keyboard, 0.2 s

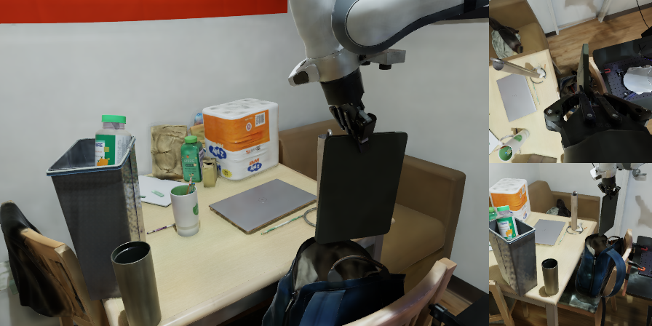R 234 233 660, 38 92 14, 27 3 -96, 13. Camera 612, -1 37 93, 100 4 0

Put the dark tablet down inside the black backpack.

> a2 r1 x13
